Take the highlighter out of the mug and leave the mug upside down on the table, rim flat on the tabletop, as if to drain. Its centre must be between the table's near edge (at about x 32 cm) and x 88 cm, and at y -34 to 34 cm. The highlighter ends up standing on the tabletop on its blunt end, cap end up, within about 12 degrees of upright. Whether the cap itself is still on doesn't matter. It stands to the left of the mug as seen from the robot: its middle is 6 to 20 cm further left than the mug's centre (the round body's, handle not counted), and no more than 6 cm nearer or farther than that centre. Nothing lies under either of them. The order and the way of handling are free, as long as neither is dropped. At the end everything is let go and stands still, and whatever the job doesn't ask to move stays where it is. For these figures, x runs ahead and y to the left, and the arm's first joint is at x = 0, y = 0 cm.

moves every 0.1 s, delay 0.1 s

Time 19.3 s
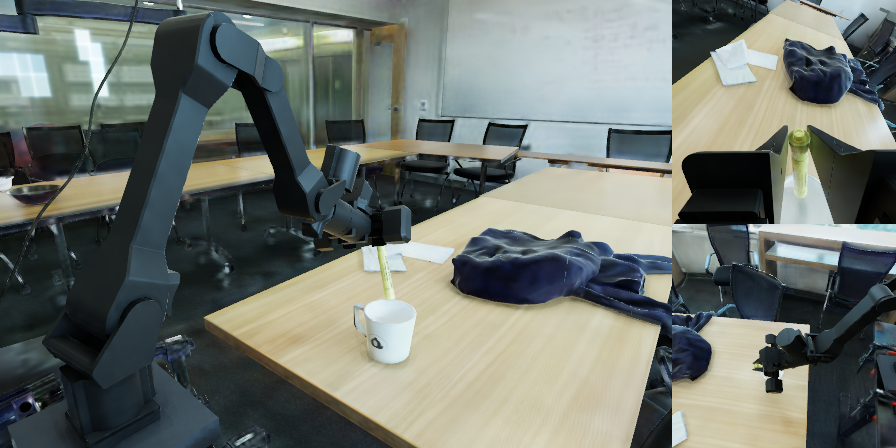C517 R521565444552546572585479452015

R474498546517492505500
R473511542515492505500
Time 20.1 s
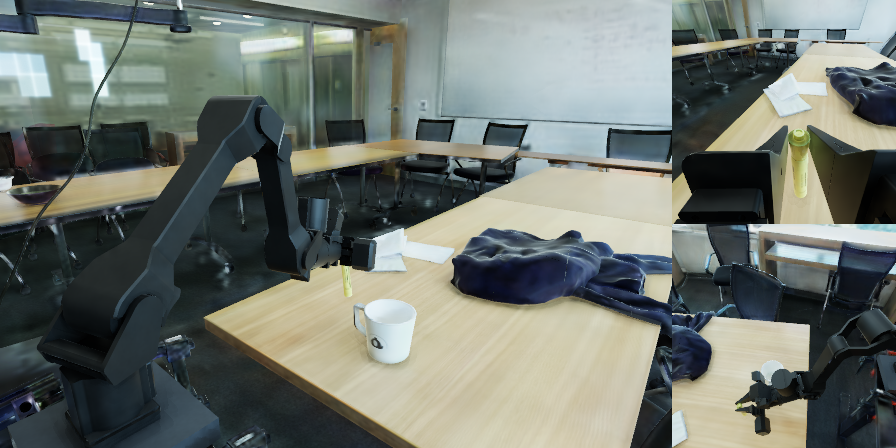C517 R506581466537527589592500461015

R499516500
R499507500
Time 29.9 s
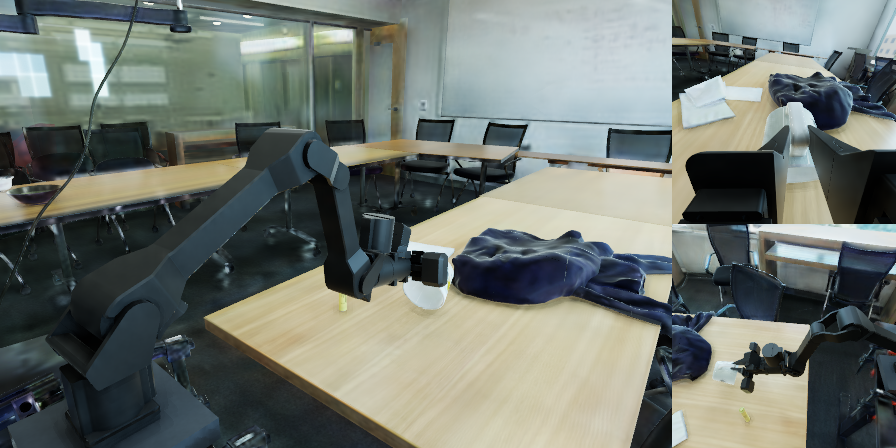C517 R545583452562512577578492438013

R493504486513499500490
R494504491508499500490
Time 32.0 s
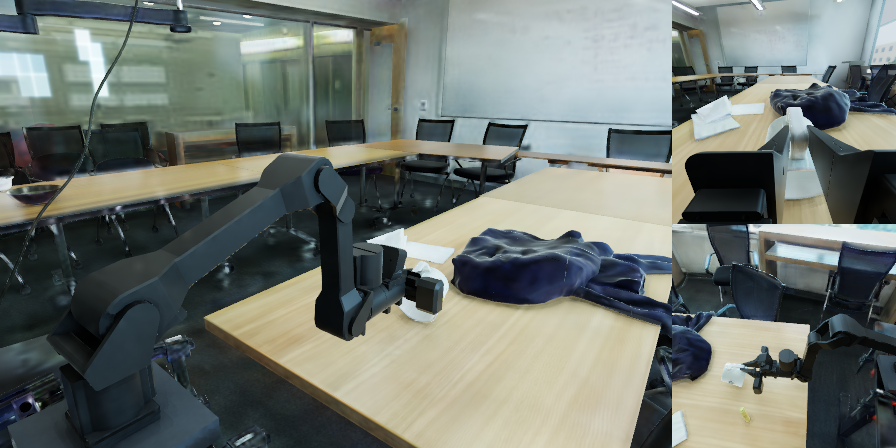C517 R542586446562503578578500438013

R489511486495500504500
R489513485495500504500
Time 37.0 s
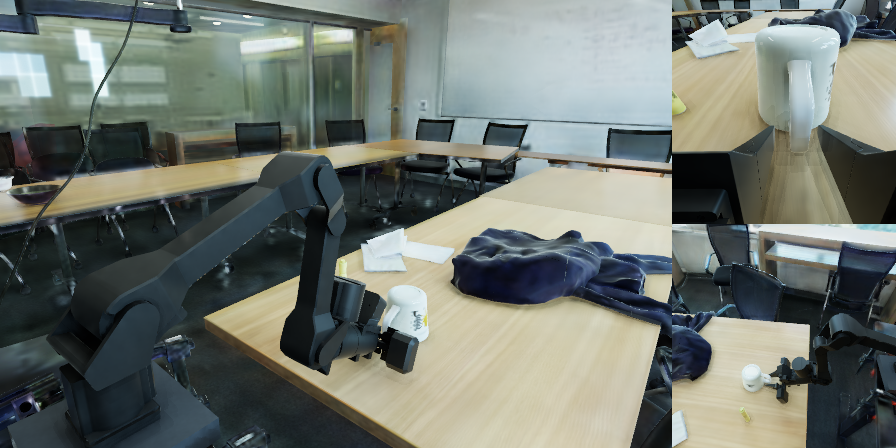C517 R527611429557539572578501438040

hold
hold
R497496497500500500520
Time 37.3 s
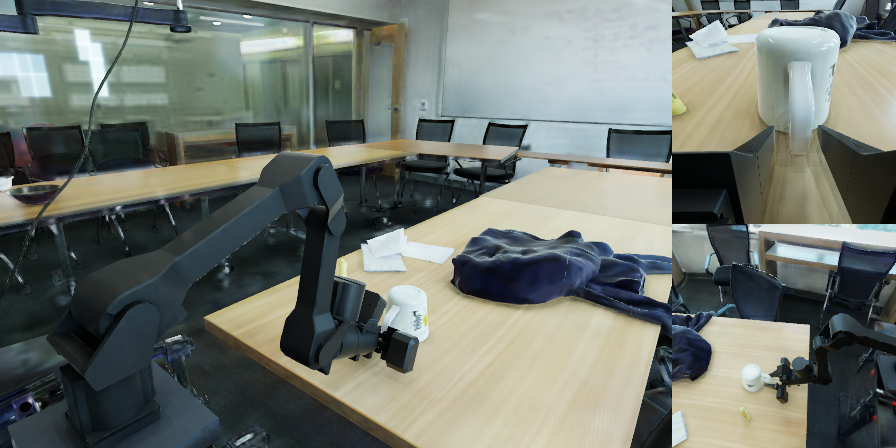C517 R527611429557539572578500438040

R495493494500500501520
R491483489497500502509
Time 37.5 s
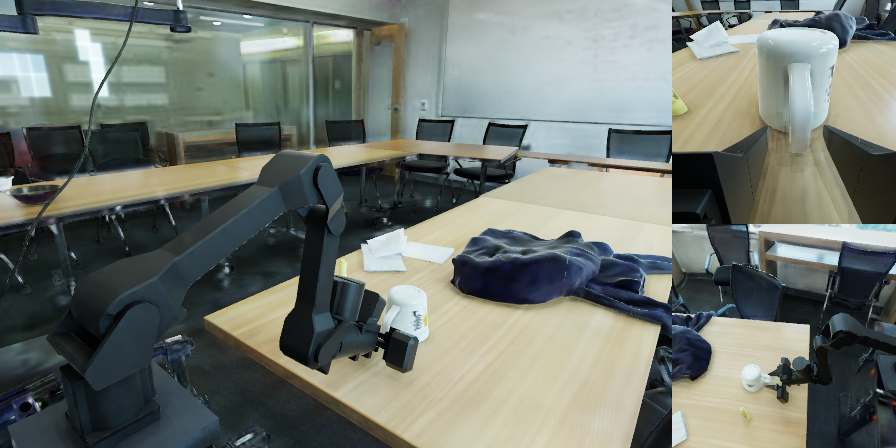C517 R526610428557539572578500438062

R489474486495500504500
R487464484493500506500
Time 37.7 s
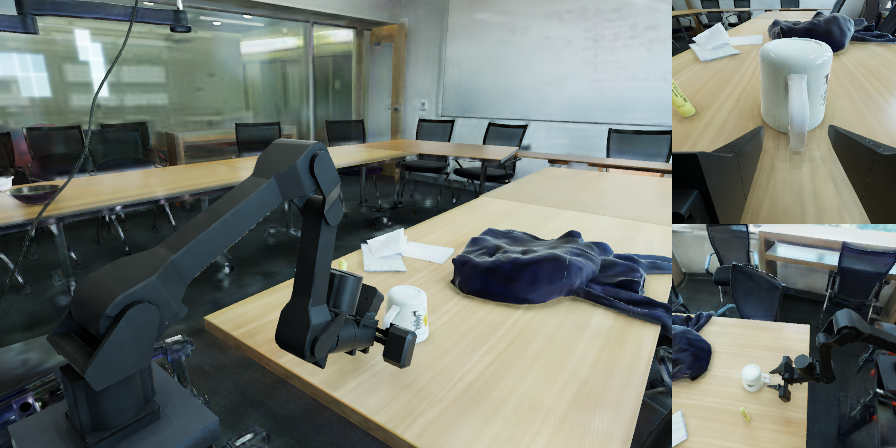C517 R524605425556543571578500438060

R487461483490500508500
R488465484490500508500
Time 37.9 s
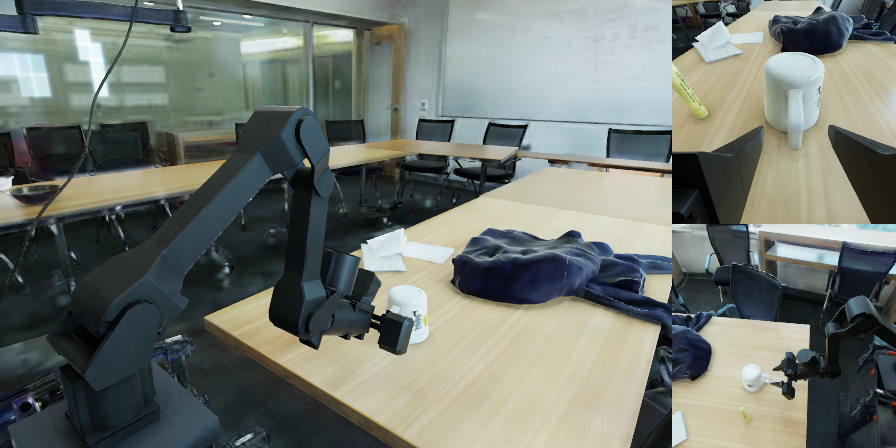C517 R522599423555548569578500438060

R488472485492500507500
R490482488495500504500
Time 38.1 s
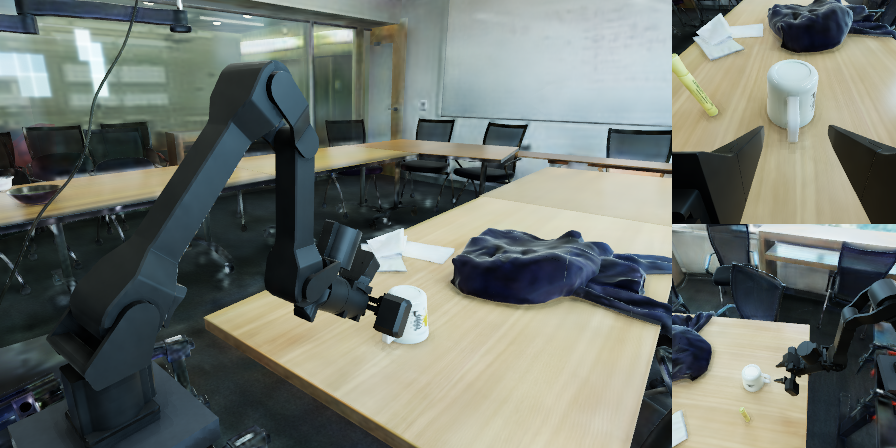C517 R519591419551556565578501438060

R493487491496500503500
R496494496
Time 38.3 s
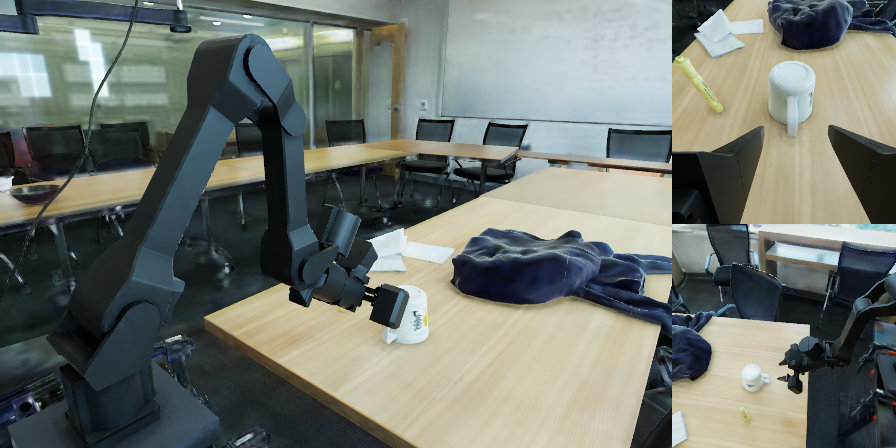C517 R518588418550558564578501438060

R499498498
hold
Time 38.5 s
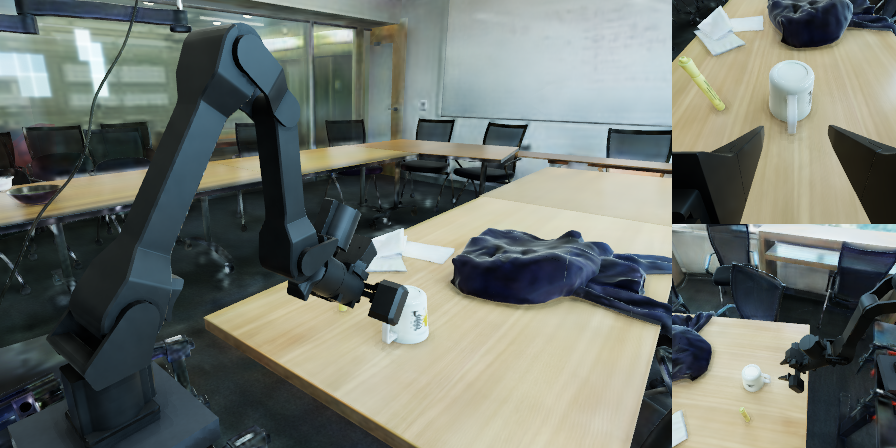C517 R517587417550560563578501438060

hold
hold
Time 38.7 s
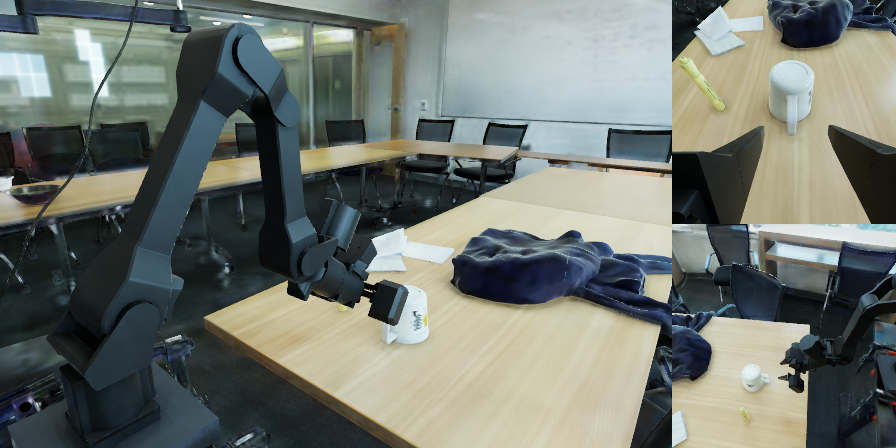C517 R518587417550560563578501438060

hold
hold
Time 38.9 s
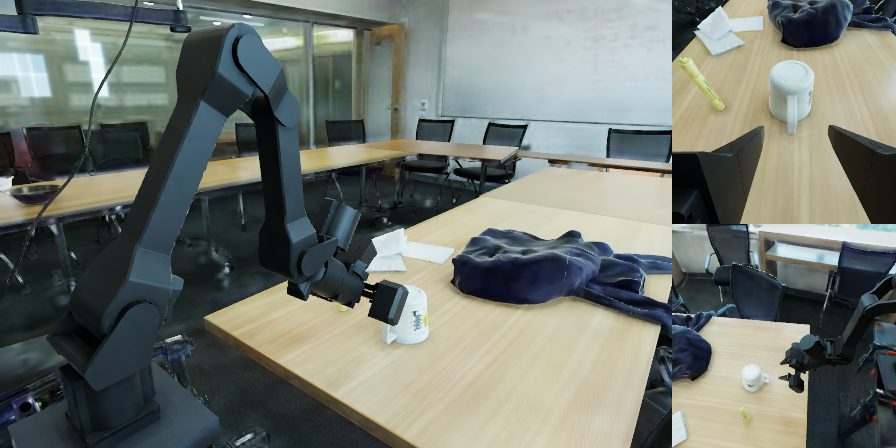C517 R517587417550560563578501438060

hold
hold
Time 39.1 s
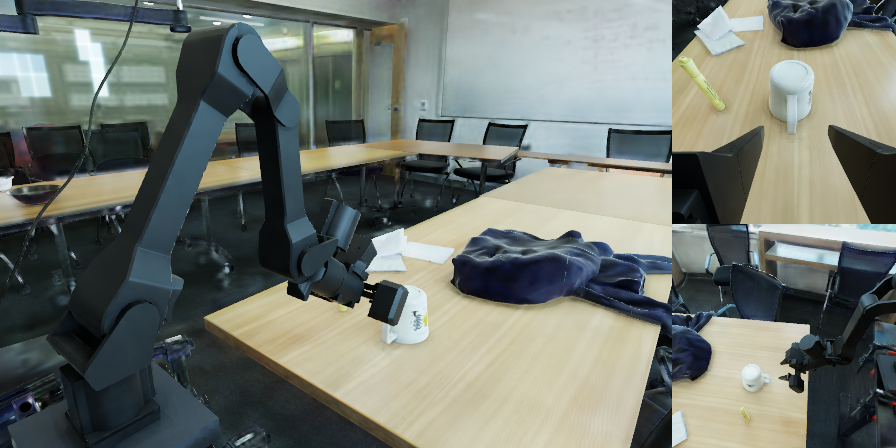C517 R517587417550560563578501438060

hold
hold
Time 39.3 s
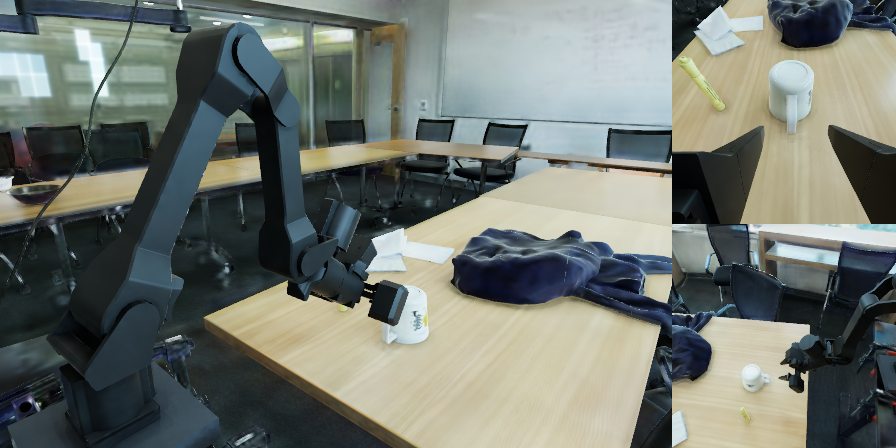C517 R517587417550560563578501438060

hold
hold
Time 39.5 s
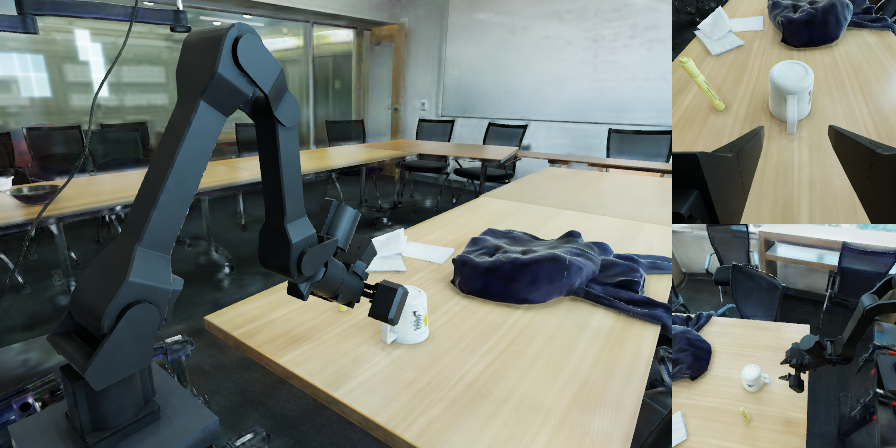C517 R517587417550560563578501438060

hold
hold
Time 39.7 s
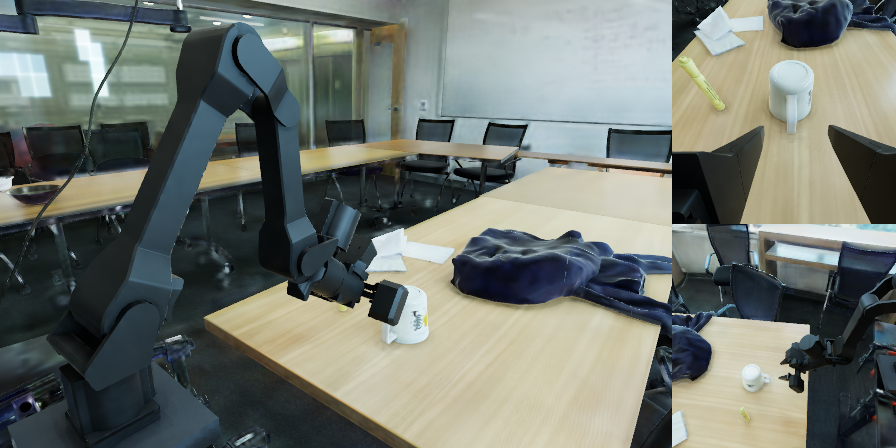C517 R517587417550560563578501438060

done
